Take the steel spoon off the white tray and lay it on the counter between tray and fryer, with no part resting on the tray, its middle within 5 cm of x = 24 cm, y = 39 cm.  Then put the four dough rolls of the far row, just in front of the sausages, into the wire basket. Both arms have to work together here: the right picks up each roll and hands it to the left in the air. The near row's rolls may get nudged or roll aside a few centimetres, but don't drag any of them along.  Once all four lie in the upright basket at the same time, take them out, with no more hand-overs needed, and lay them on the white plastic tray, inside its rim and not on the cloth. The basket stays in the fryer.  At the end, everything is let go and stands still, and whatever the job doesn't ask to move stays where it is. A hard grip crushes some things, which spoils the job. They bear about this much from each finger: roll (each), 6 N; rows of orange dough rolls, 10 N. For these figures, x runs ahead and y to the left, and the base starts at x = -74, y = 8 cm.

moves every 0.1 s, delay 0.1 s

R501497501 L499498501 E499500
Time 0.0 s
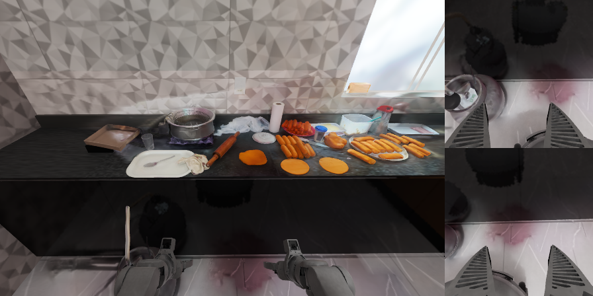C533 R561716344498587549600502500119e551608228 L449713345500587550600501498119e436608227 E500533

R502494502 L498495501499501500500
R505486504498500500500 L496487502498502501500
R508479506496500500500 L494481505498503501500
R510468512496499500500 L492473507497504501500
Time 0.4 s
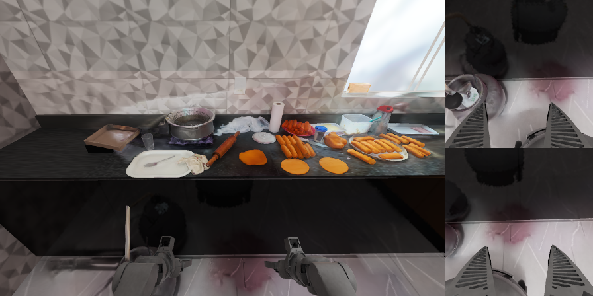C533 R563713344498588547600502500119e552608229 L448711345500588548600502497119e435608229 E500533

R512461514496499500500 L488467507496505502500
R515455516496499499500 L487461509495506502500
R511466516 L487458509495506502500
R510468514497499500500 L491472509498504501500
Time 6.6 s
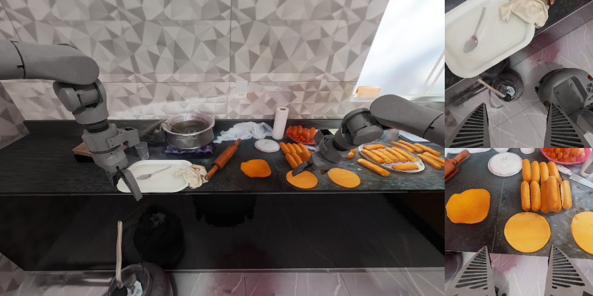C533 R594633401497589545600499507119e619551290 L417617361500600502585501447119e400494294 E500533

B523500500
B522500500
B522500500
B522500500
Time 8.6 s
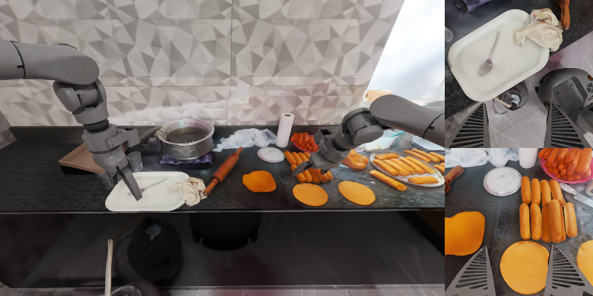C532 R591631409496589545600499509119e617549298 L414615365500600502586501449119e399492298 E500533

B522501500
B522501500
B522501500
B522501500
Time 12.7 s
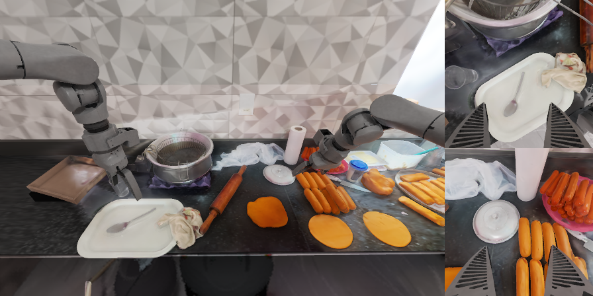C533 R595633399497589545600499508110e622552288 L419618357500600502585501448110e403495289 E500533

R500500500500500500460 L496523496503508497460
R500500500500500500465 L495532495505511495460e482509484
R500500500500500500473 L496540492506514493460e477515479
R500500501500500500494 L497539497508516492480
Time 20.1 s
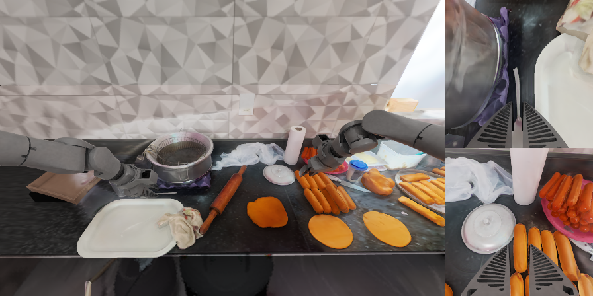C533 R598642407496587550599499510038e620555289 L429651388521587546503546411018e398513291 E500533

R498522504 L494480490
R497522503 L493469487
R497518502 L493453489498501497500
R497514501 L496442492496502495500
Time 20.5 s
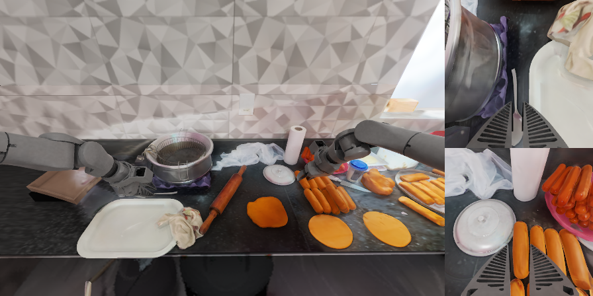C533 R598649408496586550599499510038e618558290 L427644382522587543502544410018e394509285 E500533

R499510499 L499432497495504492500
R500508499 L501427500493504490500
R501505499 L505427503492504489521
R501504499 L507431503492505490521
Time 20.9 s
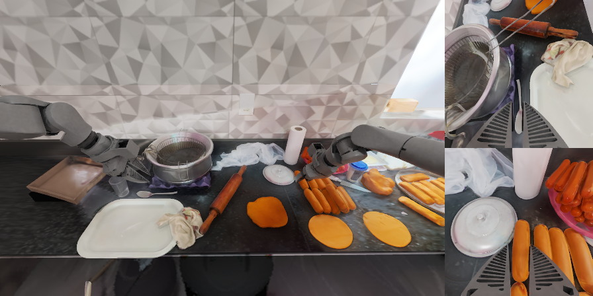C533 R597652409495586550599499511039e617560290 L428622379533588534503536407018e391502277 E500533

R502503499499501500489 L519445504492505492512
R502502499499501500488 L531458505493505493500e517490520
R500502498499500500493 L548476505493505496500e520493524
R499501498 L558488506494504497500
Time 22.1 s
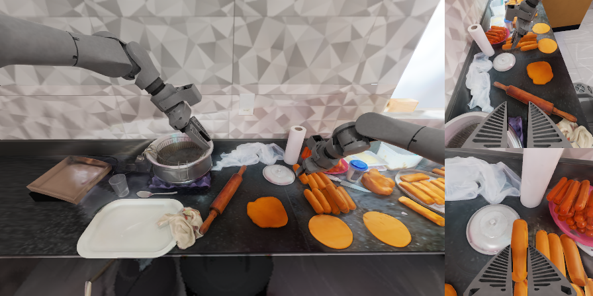C533 R592638408498584555599493515029e620556288 L492589391555583512499515401038e421492302 E500533

R469470499518485484500 L530507503498497500500
R468470500519484482500 L517507502
R463470499520483482500 L507503501
R460472497520483483500 L503501501
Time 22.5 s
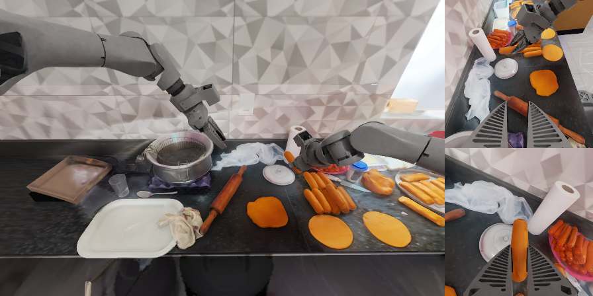C533 R581623409502566575589464529029e625558281 L504590393555583513502514401038e427494305 E500533

R455477494520482483500
R451480492519481483500
R446484489518481483500
R445484489518481483500e496519491
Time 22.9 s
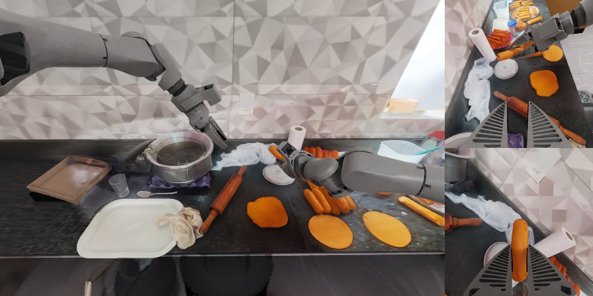C533 R563614407495543590567434535029e626561275 L504590393555583513502514401038e427494306 E500533

R444485488517480483500e495519492
R444492485516480483500
R445491486516481483500
R444485488517481484500
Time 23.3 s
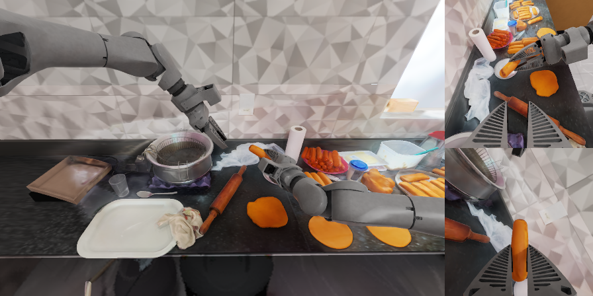C533 R542608402477522595537412530029e624567272 L504590393555583513503514401038e427494306 E500533

R446481492518481484500
R448480493519481483500
R456482495516484486500
R465485497512488489500
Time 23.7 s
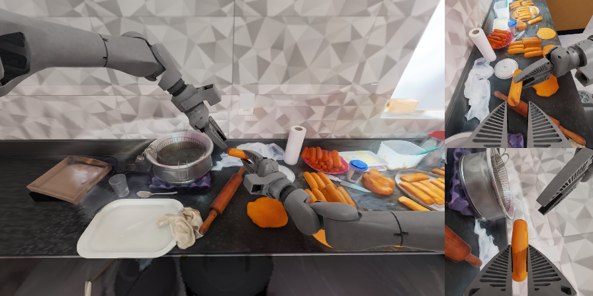C533 R520603397456507589509401512029e623568274 L504590393555583513503514401038e427494306 E500533

R479489499507493494500
R488492501504496497500e498502501
R495494501502498499500e499503499
R498500499
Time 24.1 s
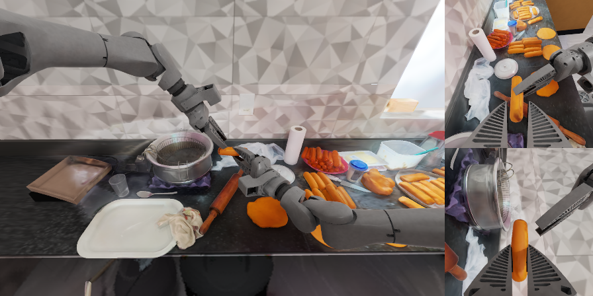C533 R513599396448503586500400503029e622568276 L504590393555583513503514401038e427494306 E500533

hold
R499498501
R499498501
R499498501
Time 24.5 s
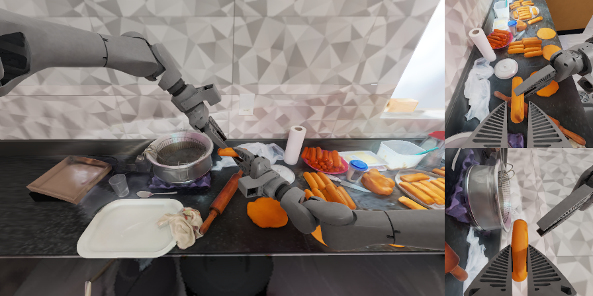C533 R513600396448503585500400503029e622569275 L504590393555583513503514401038e427494306 E500533

hold
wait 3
L502504501
L504507501500500501500
L509513502500500502500
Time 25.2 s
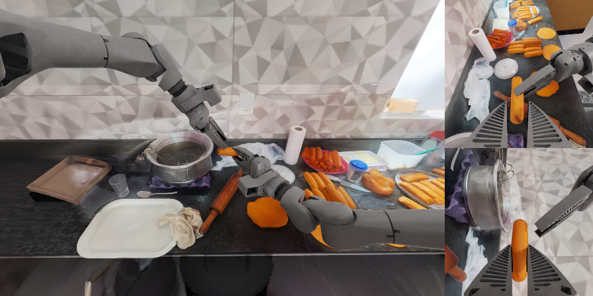C533 R512599396448503585500400503029e622569275 L504591393554583513503514401038e428494306 E500533

L513518503
L515521503499500502500
L514522503
L512517502
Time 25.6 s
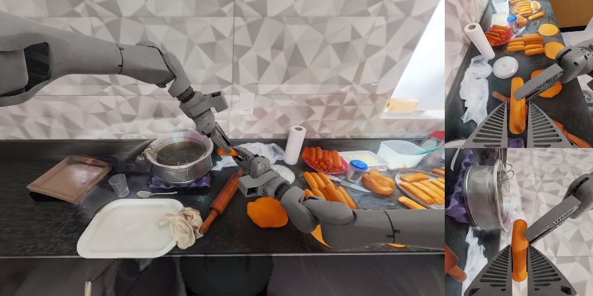C533 R512599396448503585500400503029e622569275 L509597395552584513503513401038e432497309 E500533

L508513501
L504507501
L502503500
L501500500501500500486
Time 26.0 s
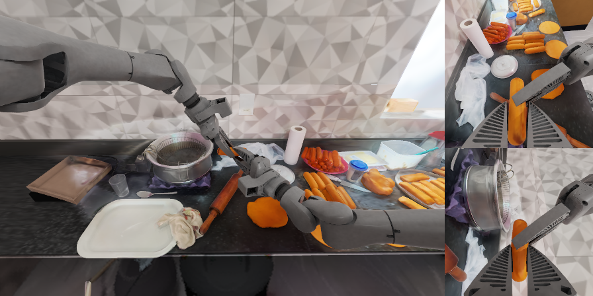C533 R512599396448503585500400503029e622569275 L511601395552585512503513401038e435499311 E500533

L501499500500500500486
L500499501500500500493
hold
hold
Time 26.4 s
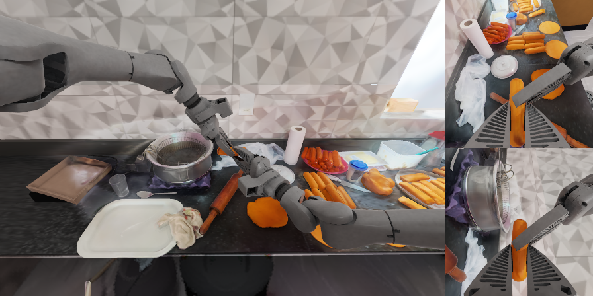C533 R512599396448502585500400503029e622569275 L512602395552585512503513401027e435499311 E500533

hold
R502501497500500500511
R503500495500500500511
R510501487499501501507 L499500505
R517500481498502502500 L498500510500499500500
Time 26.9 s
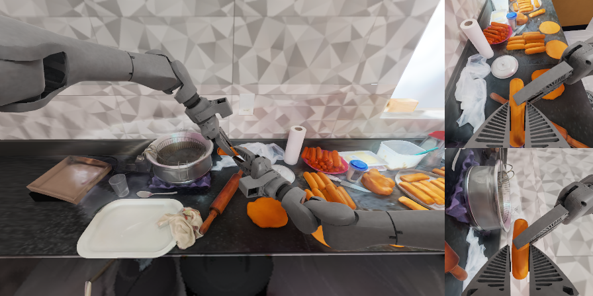C533 R513599394448503585500400503038e623568274 L512601395552584513503513401027e435499311 E500533

R532506485493507507500 L491502518500493500500
R542510492488512511500 L485504523500487500500
R549513505484517515500 L474504526499478499500
R552515514481520518500 L466505526499472498500e474503495
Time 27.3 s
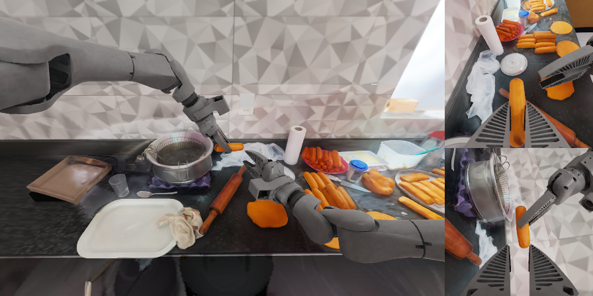C533 R527602391458508590513402515038e627566268 L508601403550584520516514402027e435500311 E500533

R553516518481521520500 L459504525499469499500e471504493
R553517519480522520500 L456509522497468499500
R554517520480522520500 L454511520498468500500
R555516521481521519500e497500509 L454511519499469500500
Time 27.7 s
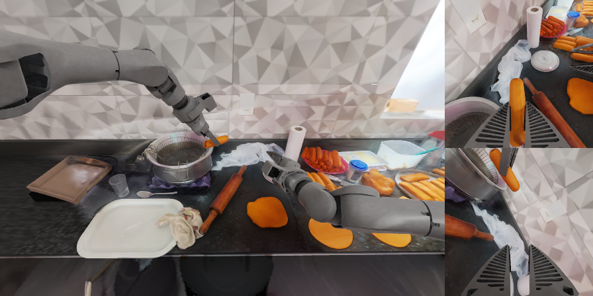C533 R549609399482528594547419534038e627565269 L493601415539583540556513418027e426501308 E500533

R555514521481521519500e496500511 L448513514499471501500
R554528514478521520500 L442515512499472502500
R555529510478521520500 L438517509500472503500e480521497
R556525509479521520500 L435517507501473504500e481524498
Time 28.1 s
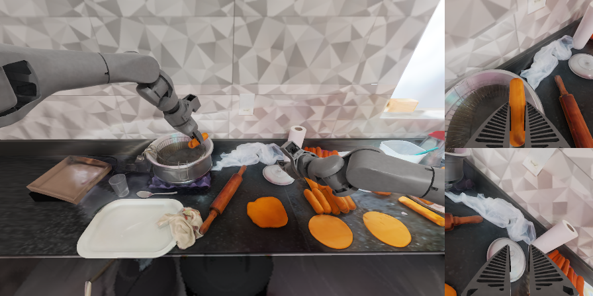C533 R571618406498553585578447535038e626563274 L472604422519582554585514449027e421505307 E500533

R558528502479521520500 L435524502499475504500
R559530498479521520500 L440521503499476504500
R555529496481519518500e490502517 L455512506501481503500
R549526497483518517500e486503522 L468509504501487502500
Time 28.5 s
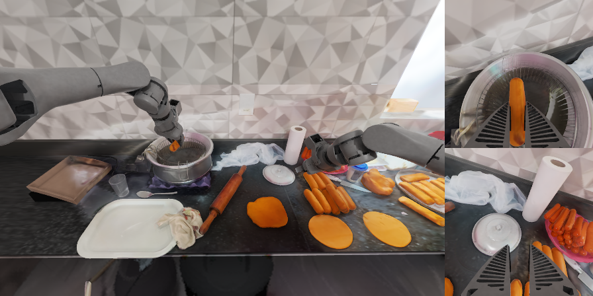C533 R594631406502576565596481520038e624561279 L448609424494582557596520481027e416511306 E500533

R532528492486512513500 L484506502500493500500
R521515496491508508500 L493504501
R509503501496504504500 L499502500
hold
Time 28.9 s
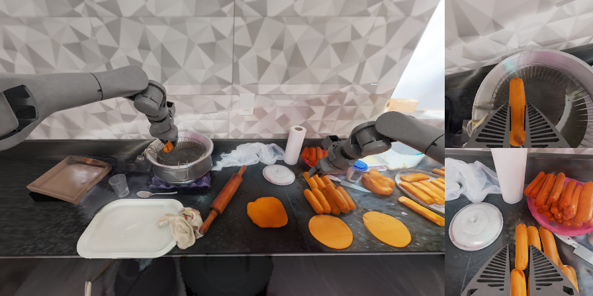C533 R608640404499586551600498506038e620561285 L441611425489582556597521490027e416513307 E500533

R496499501
R497499500
R498499500
hold
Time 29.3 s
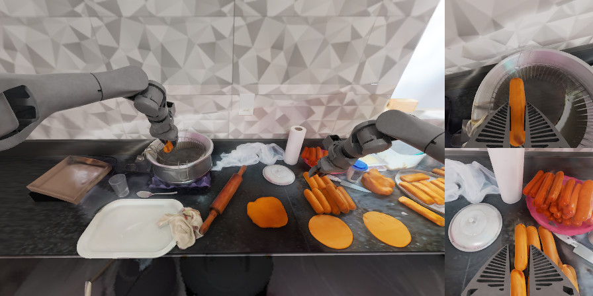C533 R608640404498586550600499505038e620561286 L441611424489582556597521490027e416513307 E500533

hold
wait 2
R499504501 L499504502
R499507502 L498508504
R501515505 L494519506
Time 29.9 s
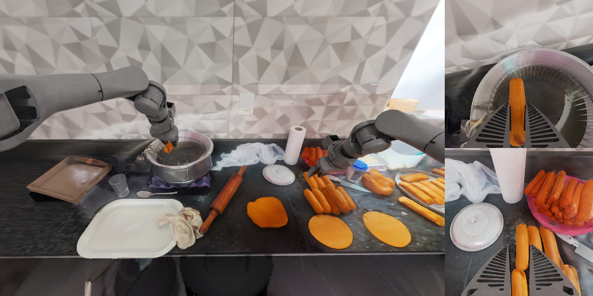C533 R607640404498587550600499506038e619561286 L441612425489582556597520490027e416514307 E500533

R502521506 L492529507
R500524505 L491536506
R500524504500501500500 L492537505
R500519502 L493531502
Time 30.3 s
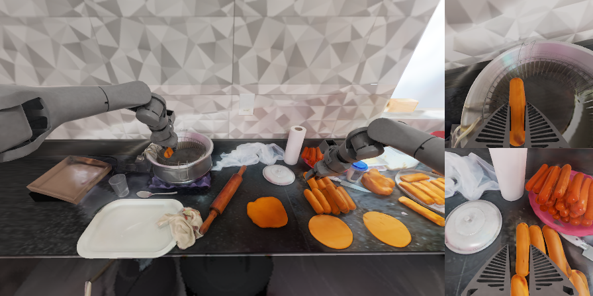C533 R606647406498586550600499506038e617564287 L439622428489582556597520490027e418518309 E500533

R500516500 L495524501
R499513499 L497515500
R499511498 L497509500
R502505500 L498504500500501501505
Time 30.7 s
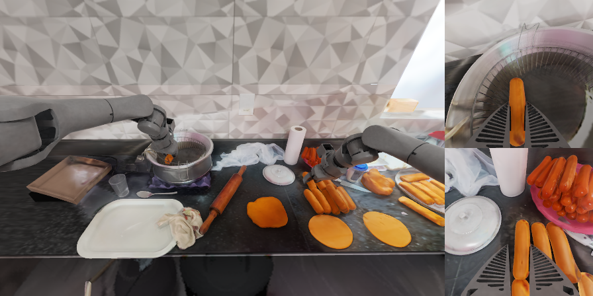C533 R606652407498586550600500505039e616566288 L438630428489582556597520490027e419522310 E500533

R502504499 L498501500500501501505
R503503499500501499487 L500496500
R503503500500501499487 L500491500
R501502500500500500494 L502478499e495495497
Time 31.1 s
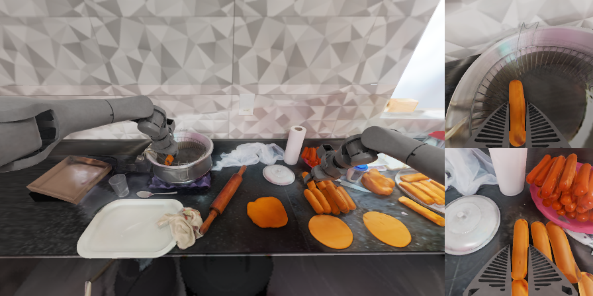C533 R606652407498587550600499505031e616566287 L438630428489582556597520489031e419521310 E500533

L505467499e494491496
R501498500 L509462496499502501500
R502495500 L514456495499504500500
R500483500 L528456493500512498509
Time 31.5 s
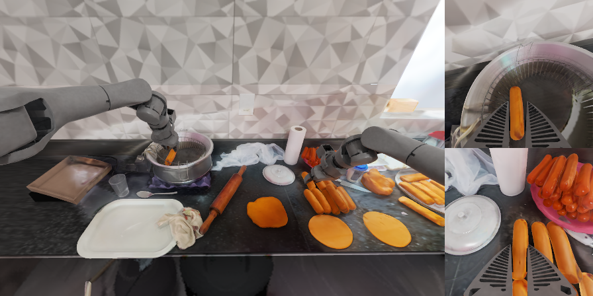C533 R606652407498587550600499505028e616566288 L441617427490582556597520488031e418517309 E500533

R498472501 L539462489499519497509
R490462503503498497500 L551471483498527496505
R484459503506495494500 L560476480497532495500
R473461503511489489500 L560481474497535495500
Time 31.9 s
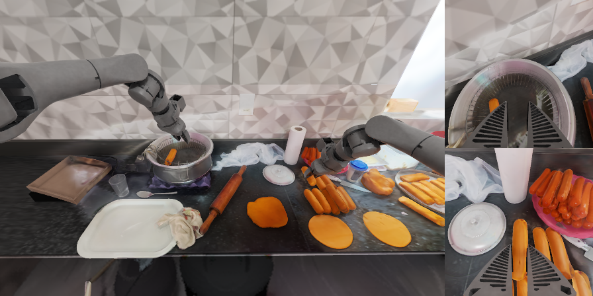C533 R602641407499585552600497507028e618563287 L460604423512583554590514458038e416509306 E500533

R466466501514486485500 L559481472498536496500e500491498
R459469502517483483500 L555480468500537498500e499493497
R457470503519482482500 L551483463501537499500
R454473500519482482500 L545483461502537500500
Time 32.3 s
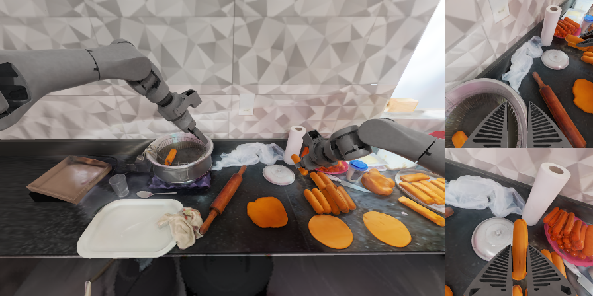C533 R588627409503572570594474524028e622563281 L484598411540583538559508419038e416505305 E500533

R453475498518482482500 L541481463504536501500
R451478495518481482500 L536483467504531501500
R449480493518481482500e499516485 L531487472503527501500
R447484490518481483500e498517486 L518492483502517501500
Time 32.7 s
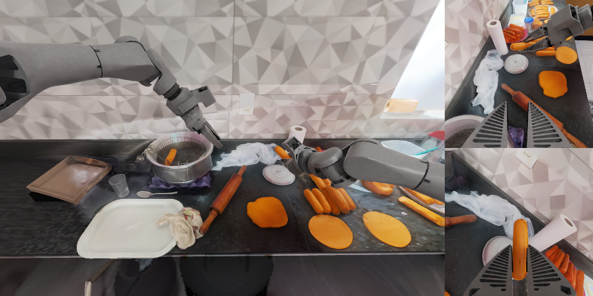C533 R572617409499553585578447534028e624565275 L499592398553582521520511403038e418503305 E500533

R444492485516480483500 L509496491501509501500
R443490486517480483500 L502499497501504501500
R446484489518481483500
R445483489518481483500 L497501501
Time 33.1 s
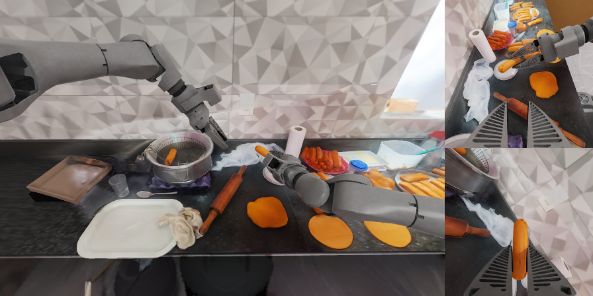C533 R551611404485531594551421534028e624571270 L505590393556582513503513401038e421502306 E500533

R446479491519481483500 L497501501
R447480492519481483500 L497501501
R449481493518481482500 L498501501
R456482495516484485500e496503505
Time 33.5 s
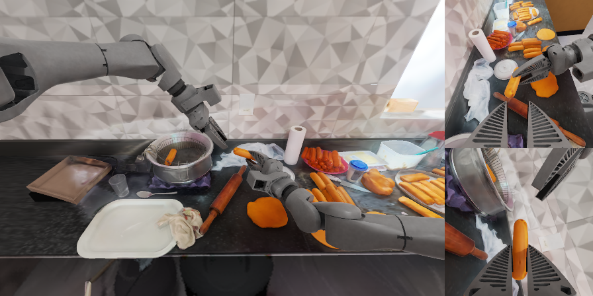C533 R526605398462511592517403518028e622573270 L504590393555582513503514401038e421502306 E500533

R464483498514487488500e495504505
R477494497508492492500
R487499498504495495500
R495495501502498498500
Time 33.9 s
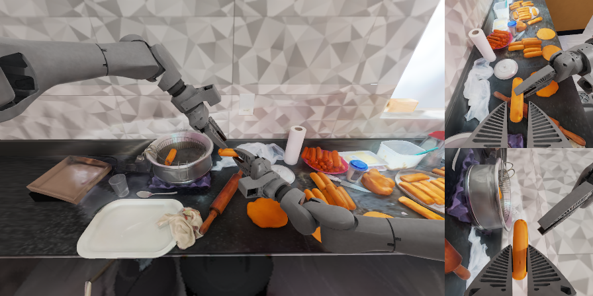C533 R513600395449503586501400504028e621573271 L504590393555583513503514401038e421502306 E500533

R499496502
R500496501
R500497501
R501497502
R501497502
R501498501
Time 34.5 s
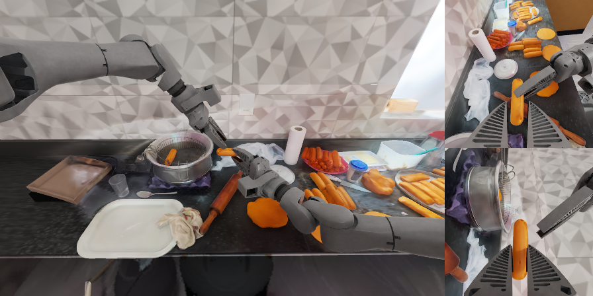C533 R512600395447503585500400503028e621573272 L504590393555583513503514401038e421502306 E500533

hold
hold
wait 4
L502503501500500501500
L504506502
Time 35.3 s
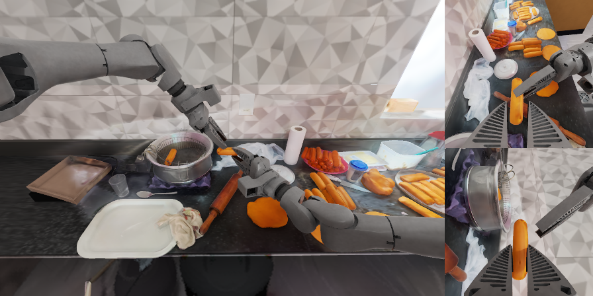C533 R512599395448503585499400503028e621573272 L504590393555583513503514401038e422502307 E500533

L510514503499501502500
L513521503
L516524501499501502500
L514523502
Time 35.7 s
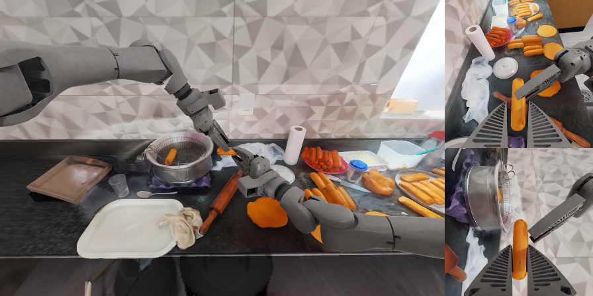C533 R512599395448503585499400503028e621573272 L507595394553584512502513401038e426504309 E500533

L511518501
L508514500
L505509500
L503505500
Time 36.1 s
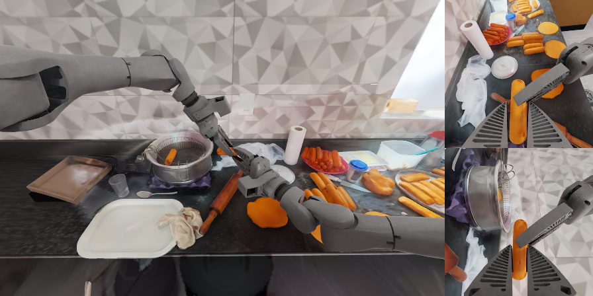C533 R512599395448503585499400503028e621573272 L511600395552584512501513401038e429506311 E500533

L501503500500501500486
L501502500500501500486
L501502499500500500493
L501502500
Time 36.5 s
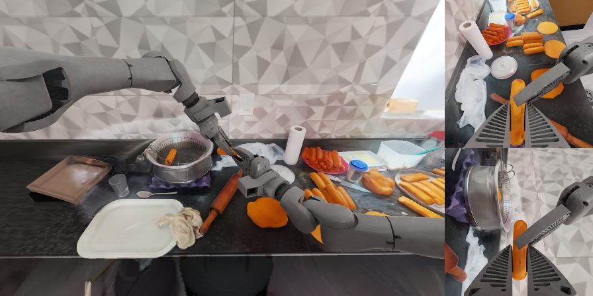C533 R512599395448503585499400503028e621573272 L511601395552584512500513401027e429507311 E500533

L500502499
hold
R501499498500500500512
R502499495500500500512 L500501500
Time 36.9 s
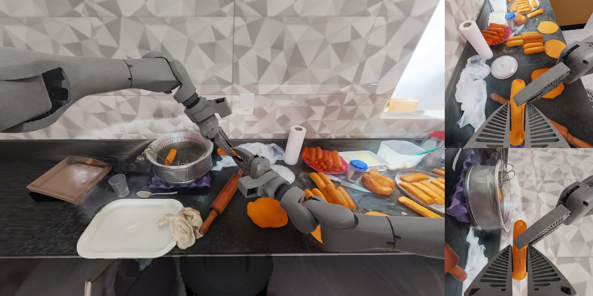C533 R512599395448503585499400503030e622573271 L511601395552584512501514401027e429507311 E500533

R511501488499501501507 L500500505
R519503482498503502500 L499500511499499500500
R533509486493508507500 L493500518498493499500
R542514492488512511500 L488500523497488498500
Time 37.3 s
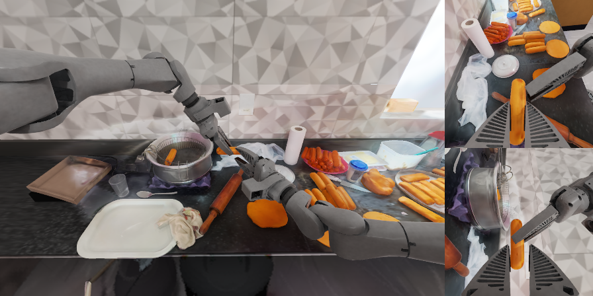C533 R517598391450503586503400505039e624571268 L510602398552584512503512401027e431507312 E500533

R550518505483517516500 L478501525495479497500
R554520514480520519500 L472502525494473496500
R555521517479521519500 L465503524493470496500
R555522518479521519500 L463504523492470496500
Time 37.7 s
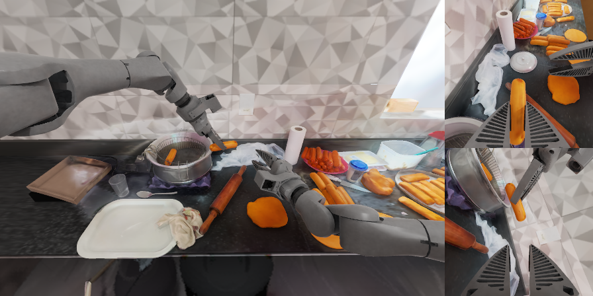C533 R537604395470516594530408525039e626569265 L501602408551583523534505406027e430509312 E500533

R555521519480522520500e495506507 L463505522492469496500
R556521520480522520500e492508510 L463505522492469496500
R554531514477521520500 L462509517493469495500
R555529514478521519500 L463512514495469495500e476522495
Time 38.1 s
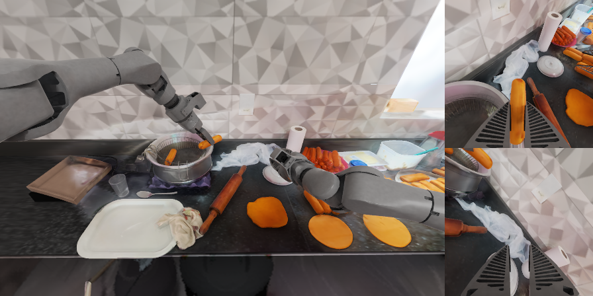C533 R560611404491538592563431535039e625570269 L487603417544583535571493429027e425511311 E500533

R558524512480520518500 L461518508495469496500e470530492
R559523509480518517500 L461524503495469496500
R562528501480515517500 L464524501496471496500
R563528496481514516500e500494507 L466522501497473496500
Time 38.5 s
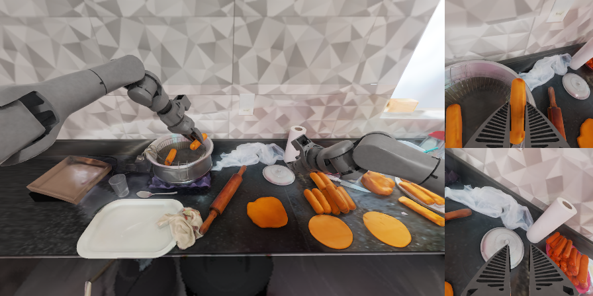C533 R582622407500564577586461532039e623568275 L473606422532582548592485465027e416520308 E500533

R567530493481514515500e498495510 L475517501498480497500
R562536488480513516500 L485511501498488498500
R552527492484511514500 L495503502499495499500
R545517497488510511500 L499499502
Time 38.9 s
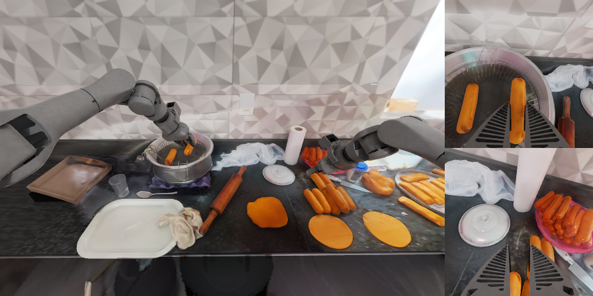C533 R607635404497582558596488523039e622564279 L465612422522583552598481489027e411528305 E500533

R526510499492507508500 L502498502
R514503501496504505500 L502498501
R504501500 L502498502
L501498502
